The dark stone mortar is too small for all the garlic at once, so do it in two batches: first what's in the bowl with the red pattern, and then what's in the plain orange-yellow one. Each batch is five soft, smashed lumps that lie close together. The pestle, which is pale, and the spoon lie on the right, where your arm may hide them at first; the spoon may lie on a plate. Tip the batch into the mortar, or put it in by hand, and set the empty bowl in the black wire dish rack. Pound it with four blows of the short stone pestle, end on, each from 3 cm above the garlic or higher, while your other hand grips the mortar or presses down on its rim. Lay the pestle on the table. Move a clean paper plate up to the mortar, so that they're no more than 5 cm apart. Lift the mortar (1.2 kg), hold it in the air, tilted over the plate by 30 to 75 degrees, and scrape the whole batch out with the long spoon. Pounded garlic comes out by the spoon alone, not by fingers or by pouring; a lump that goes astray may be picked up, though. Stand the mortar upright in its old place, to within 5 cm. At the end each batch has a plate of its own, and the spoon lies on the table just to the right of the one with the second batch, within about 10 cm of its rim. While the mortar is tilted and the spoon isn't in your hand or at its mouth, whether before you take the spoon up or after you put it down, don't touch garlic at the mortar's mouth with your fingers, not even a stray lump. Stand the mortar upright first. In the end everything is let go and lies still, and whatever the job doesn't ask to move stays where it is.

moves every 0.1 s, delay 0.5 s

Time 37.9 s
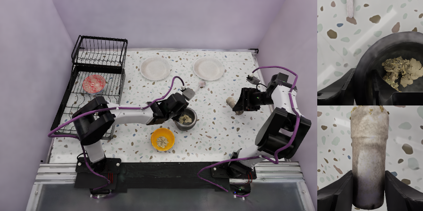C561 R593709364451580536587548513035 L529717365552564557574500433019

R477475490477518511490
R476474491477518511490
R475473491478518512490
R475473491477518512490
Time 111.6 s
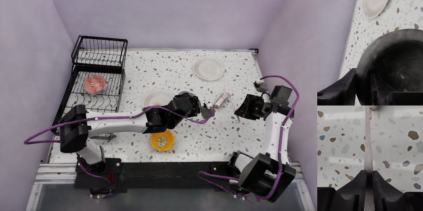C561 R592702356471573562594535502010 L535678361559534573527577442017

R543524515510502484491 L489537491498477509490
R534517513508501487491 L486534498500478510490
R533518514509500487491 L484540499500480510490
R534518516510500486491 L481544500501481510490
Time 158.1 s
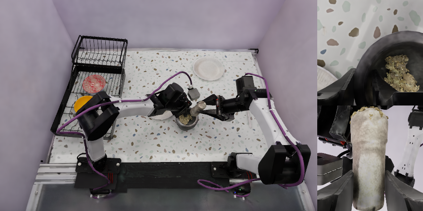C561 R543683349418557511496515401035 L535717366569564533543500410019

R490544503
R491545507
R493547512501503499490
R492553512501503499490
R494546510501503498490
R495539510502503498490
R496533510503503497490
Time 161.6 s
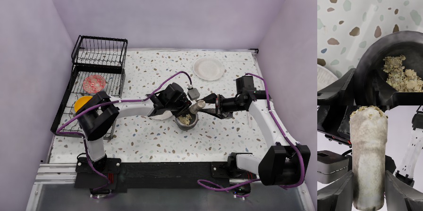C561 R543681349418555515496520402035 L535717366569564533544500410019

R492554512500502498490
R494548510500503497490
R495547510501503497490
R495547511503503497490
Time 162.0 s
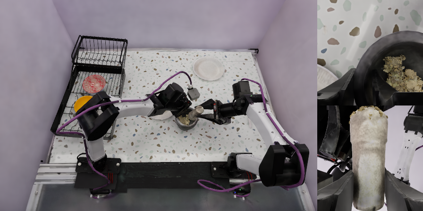C561 R541690347417555510498515401035 L535717366569564533544500410019

R500516506502503497490
R506482500501503497490
R515456494501503494490
R519437491501503495490
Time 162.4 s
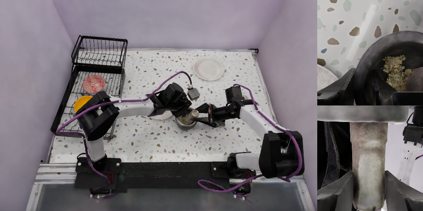C561 R538702349417555509498513401035 L535717366569564533544500410019

R519441490499502496490
R516456485495501496490
R506496486491499497490
R498526492492499498490
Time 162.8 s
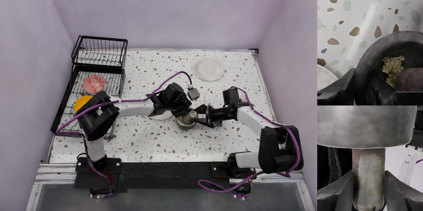C561 R538700349416554510498515401035 L535717366569564533544500410019

R493547498493500498490
R493547501495501498490
R492547506497501498490
R493547511500502498490
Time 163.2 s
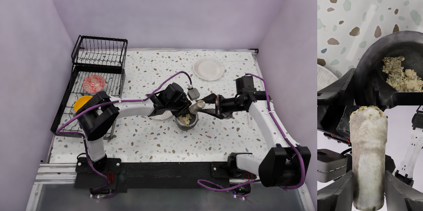C561 R542682350417554515496521402035 L535717366569564533544500410019

R492554512500502497490
R494548510500503497490
R494547510501503497490
R495547511503503497490
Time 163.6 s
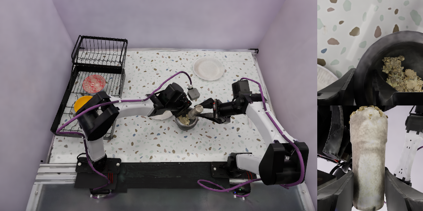C561 R541690348417555510498515401035 L535717366569564533544500410019

R497542509502503497490
R503508503502503496490
R511479500502504493490
R517457495501504492490
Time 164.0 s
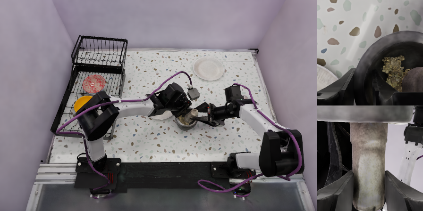C561 R538701350417555509498513401035 L535717366569564533544500410019

R520438491501503494490
R520445488499502495490
R518460482494501495490
R511483483493500496490
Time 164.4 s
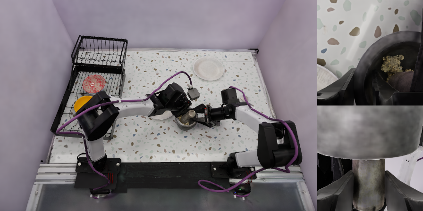C561 R536705350415552509498514401035 L535717366569564533544500410019

R506497486493500497490
R503506489495500498490
R503506494497500498490
R503506496
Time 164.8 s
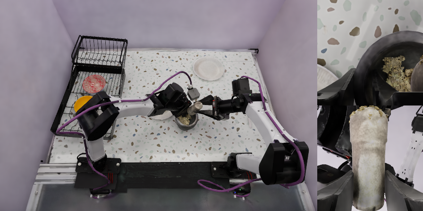C561 R541685351417554515496521402035 L535717366569564533544500410019

R503506498
R502505499
R502505499
R501505499
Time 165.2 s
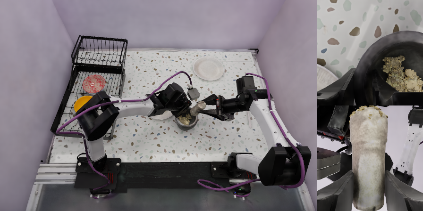C561 R542682348417555512497516401035 L535717366569564533544500410019

R501505499
R501505499
R501505499
R500504499
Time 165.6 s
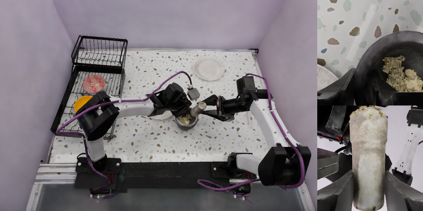C561 R543682348417555511497516401035 L535717366569564533544500410019

R500503500
hold
hold
hold
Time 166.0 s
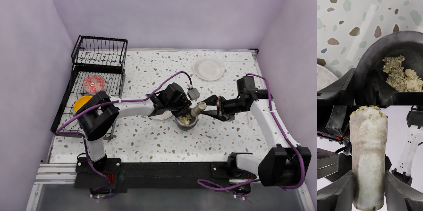C561 R543682348418556512497516401035 L535717366569564533544500410019

R505499498
R510498496
R520497492500499498490
R526496488501498497490
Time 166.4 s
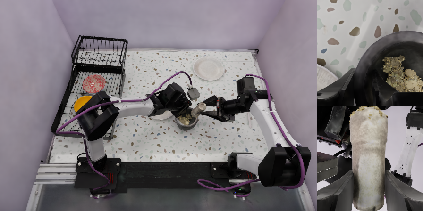C561 R543683347418557511497515401035 L535717366569564533544500410019

R529497486502495493490
R529498487505493489490
R523503488507490484490
R518509489507489480490
R515514491507489477490
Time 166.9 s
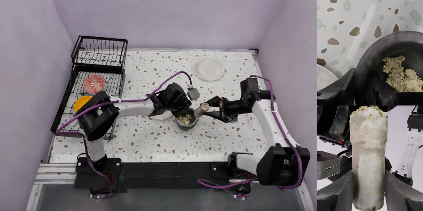C561 R547684347419558514495516401035 L535717366569564533544500410019

R515517494508490475490
R515517497509490474490
R515517500511490473490
R516517503512490472490
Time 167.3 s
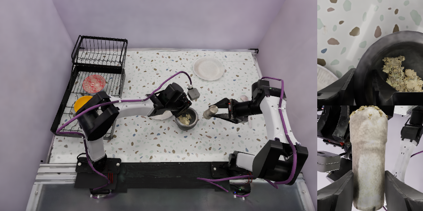C561 R556685345425565514499521402035 L535717366569564533544500410019

R518518506512491472490
R519519506512492471490
R520521507512492471490
R521523507512493471490
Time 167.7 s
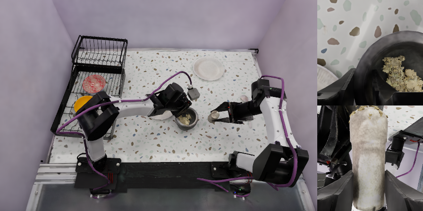C561 R560691342439579512512524404035 L535717366569564533544500410019

R522525507511493471490
R523525508511494470490
R523523511512494470490
R524522512514495470490
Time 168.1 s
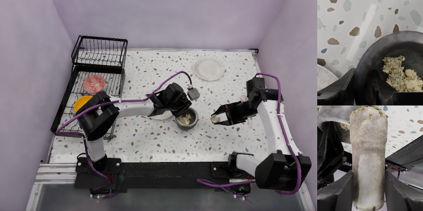C561 R563695342458590515528529408035 L535717366569564533543500410019

R525520514515495470490
R525519515515496470490
R525517517516497469490
R526516519517497469490
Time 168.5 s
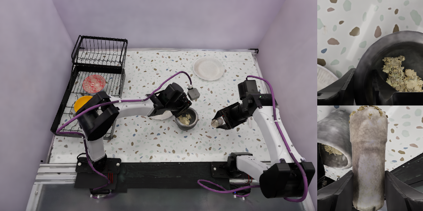C561 R566702340478596519544527414035 L535717366569564533543500410019

R527515520518498469490
R528512521519498469490
R527511522520499469490
R526509523520499469490
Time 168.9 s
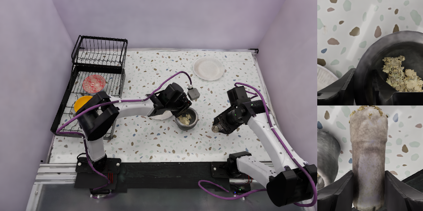C561 R570710339498597526559522422035 L535717366569564533543500410019

R526508523521499470490
R526508524521500472490
R525509523520500474490
R521508522519501478490
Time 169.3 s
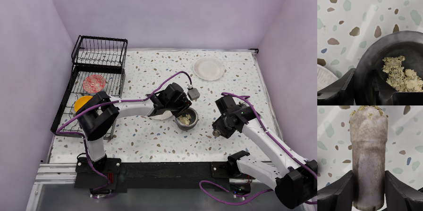C561 R573717338518592534571512431035 L535717366569564533543500410019

R517506522518502482490
R514502522517502486490
R512499522516503489490
R511496521515503490490
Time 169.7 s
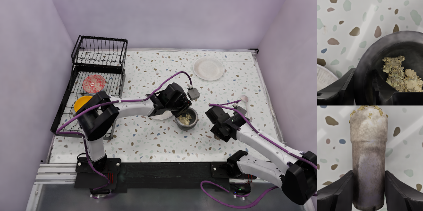C561 R577724339533583544578502437035 L535717366569564533543500410019

R510497518513503491490
R510499514511503492490
R509501511509503492490
R509503509507502493490
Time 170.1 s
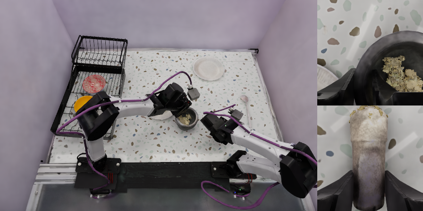C561 R580731339541577549579496439035 L535717366569564533543500410019

R508502507506502493490
R508502505505502494490
R508502503504501494490
R508502502504501494490
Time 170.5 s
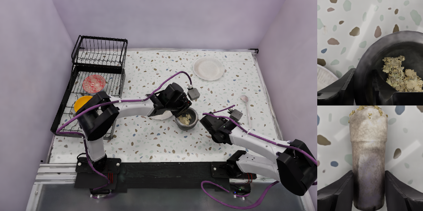C561 R580732342543573553579499438035 L535717366569564533543500410019

R508502502503501494490
R508502501503501494490
R508501501502502495490
R507500500502501496490
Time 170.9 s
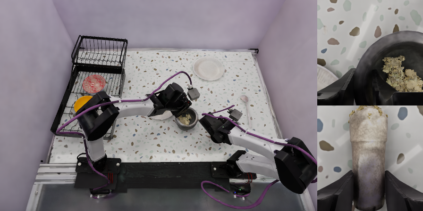C561 R580732344544571555578499438035 L535717366569564533543500410019

R507500499501501497490
R506501499501501497490
R507502498500501496490
R506502497499501496490
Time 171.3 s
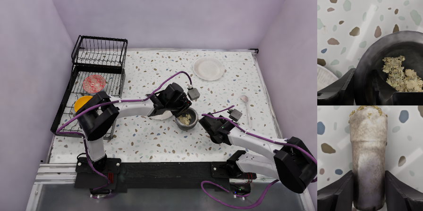C561 R581732345545569557578500438035 L535717366569564533543500410019

R506502497499501497518
R506501497499501497518
R506501497500501497518
R504499499
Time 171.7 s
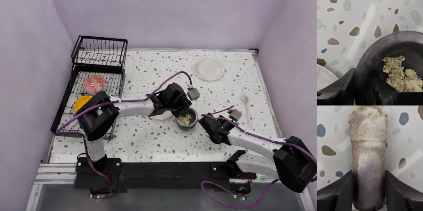C561 R581732345545568557578500438035 L535717366569564533543500410019

R504499499
R504498499
R504498499
R503494500
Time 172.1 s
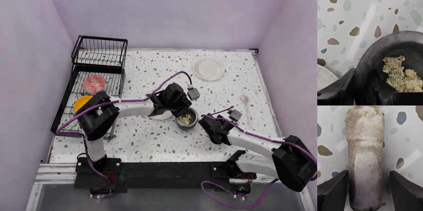C561 R581733344546568557578499437051 L535717366569564533543500410019

R503491500
R502479500
R501468501
R500456509502499501500
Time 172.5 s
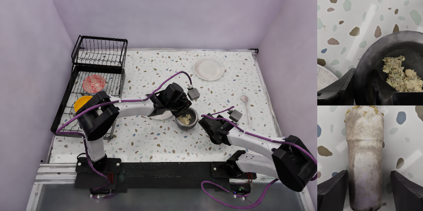C561 R582733344547568557578499437052 L535717366569564533543500410019

R500450515502498503500
R504452525502496505500
R507457532500493507500
R506467540500489510500
R500471548501485513500
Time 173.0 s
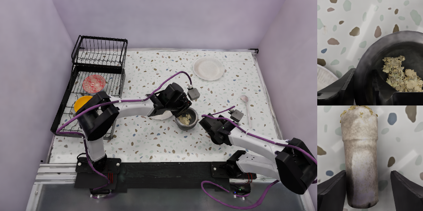C561 R583729343548568556578497437052 L535717366569564533543500410019

R494473554504482514500
R492473561507480515500
R491473565510480516500
R494473568512481517500
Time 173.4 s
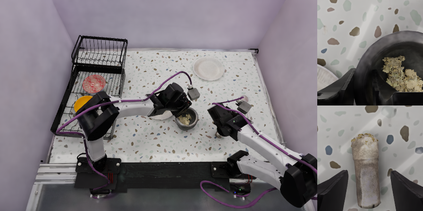C561 R587718348547569555576501435052 L535717366569564533543500410019

R491471557513483513500
R492471559515483513500
R494472561515483513500
R499473568515484515500
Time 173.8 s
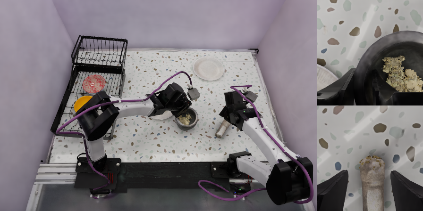C561 R591716358535577553579506439052 L535717366569564533543500410019

R501472558515487511500
R499471559516486511500
R500472560516486512500
R505474568516486513500
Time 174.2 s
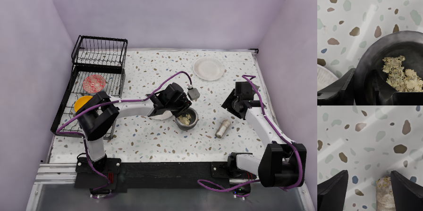C561 R591717369520581556582517446052 L535717366569564533543500410019

R505475557516488510500
R503474556516487510500
R503472558517486511500
R507472567517486513500
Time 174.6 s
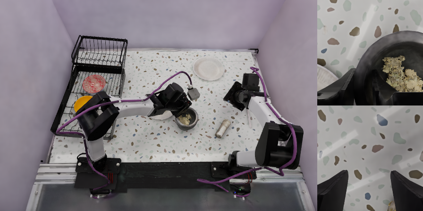C561 R593717380506582558583528452052 L535717366569564533543500410019

R506475555516488510500
R505476552515487510500
R504474553515487511500
R508474562516486512500
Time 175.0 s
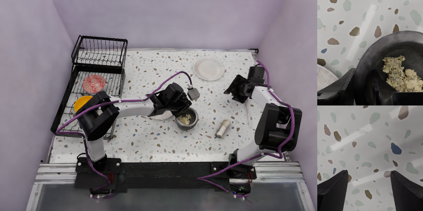C561 R595719391493580559582539457052 L535717366569564533543500410019

R507477547514488510500
R505479542512488511500
R504478543511487512500
R507477551512486513500
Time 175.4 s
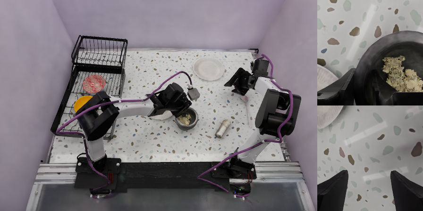C561 R597720404481577561579549463052 L535717366569564533543500410019

R507479541512488511500
R504481531510489511500
R502479525509489510500
R503476528511490509500
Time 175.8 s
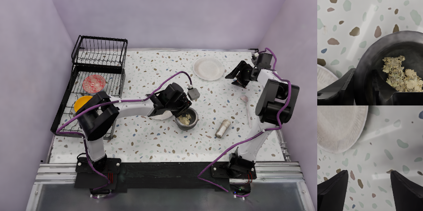C561 R600720417469571563576558470052 L535717366569564533543500410019

R504477525511490508500
R503479519510491507500
R503478517509492506500
R503478515509493505500
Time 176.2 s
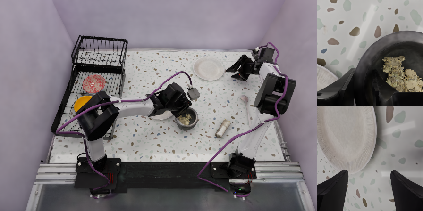C561 R602722429459566562571566476052 L535717366569564533543500410019

R503477515509493505500
R503477515510493505500
R504478515510493505500
R503479511510494504500
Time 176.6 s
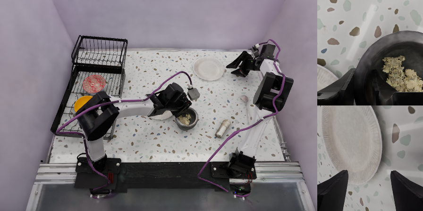C561 R603722435452563562568571480052 L535717366569564533543500410019

R503479508509494503500
R503478505509495503500
R503477506510495502500
R503477506510495502500
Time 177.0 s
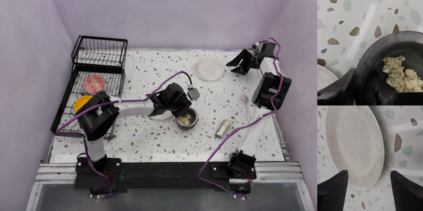C561 R603722438449561561566573482052 L535717366569564533543500410019

R503478507510495502500
R503479507509496502500
R501484505507497502500
R499493502504498501500
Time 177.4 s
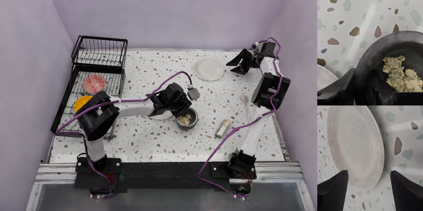C561 R603722439448560560565574482052 L535717366569564533543500410019

R497498501
R498499501
hold
hold
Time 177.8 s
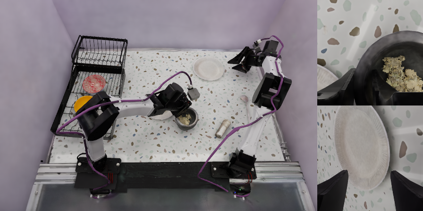C561 R605718440446556563564576488052 L535717366569564533543500410019

R499501499
R498502499
R498501498
R499500499
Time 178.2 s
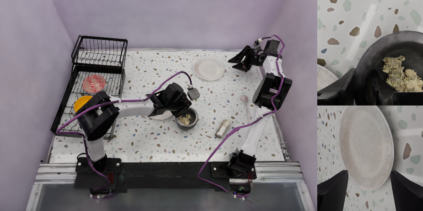C561 R605716441444554563564577491052 L535717366569564533543500410019

hold
R501497500
R501497500
R501497500
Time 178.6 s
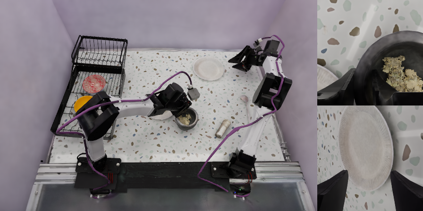C561 R605717441444554563564576492052 L535717366569564533543500410019

R501497500
R501497500
R500497500
R501497501
R501497500
R501502500500500500485
R500506501500500500485
R500518501500500500489
R501529501
R500538502
